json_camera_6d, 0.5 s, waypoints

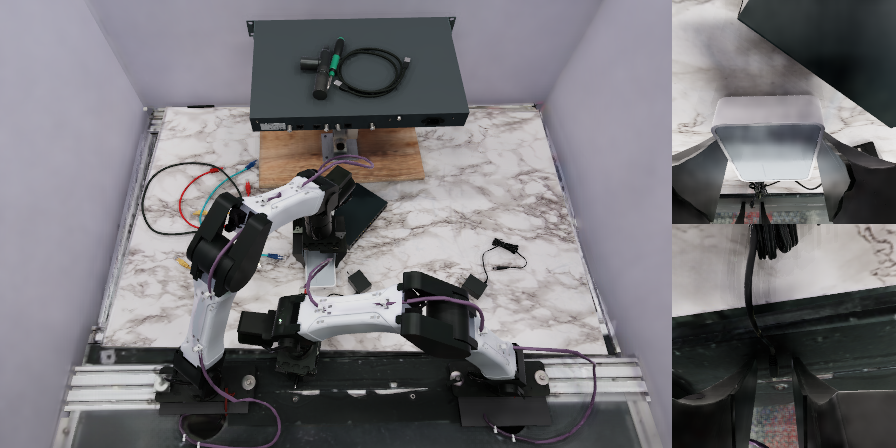R -79 311 916, 1 49 87, 98 15 -10, 28. L -38 85 1038, 0 51 86, 100 -3 2, 70. Camera 965, 0 -49 -87
{"right": {"position": [-0.079, 0.311, 0.916], "rotation": [0.179, -0.857, 0.483, 0.984, 0.152, -0.095], "gripper": 0.028}, "left": {"position": [-0.038, 0.085, 1.038], "rotation": [-0.035, -0.860, 0.510, 0.999, -0.030, 0.017], "gripper": 0.070}}

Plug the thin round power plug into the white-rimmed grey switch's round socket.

{"right": {"position": [-0.071, 0.307, 0.908], "rotation": [0.132, -0.864, 0.487, 0.991, 0.108, -0.076], "gripper": 0.000}, "left": {"position": [-0.037, 0.084, 1.040], "rotation": [-0.037, -0.867, 0.498, 0.999, -0.033, 0.017], "gripper": 0.059}}
